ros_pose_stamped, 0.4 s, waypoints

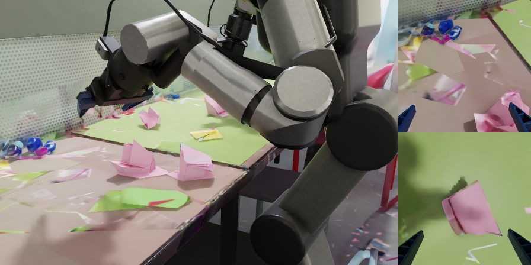R 416 -339 131, 24 11 -97, 90 -40 17, 97. L 336 321 162, 78 -20 -59, -27 -96 -2, 101. Camera -302 913 373, 53 -80 -29, -83 -55 0
right_pose: {position: {x: 0.4162, y: -0.3385, z: 0.1312}, orientation: {x: 0.826, y: 0.549, z: 0.129, w: 0.020}}
right_gripper: {position: 0.0968}
left_pose: {position: {x: 0.3363, y: 0.3212, z: 0.1616}, orientation: {x: 0.883, y: -0.124, z: 0.449, w: 0.052}}
left_gripper: {position: 0.1010}

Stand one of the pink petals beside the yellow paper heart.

right_pose: {position: {x: 0.4527, y: -0.3475, z: 0.1252}, orientation: {x: 0.736, y: 0.675, z: -0.037, w: -0.039}}
right_gripper: {position: 0.0958}
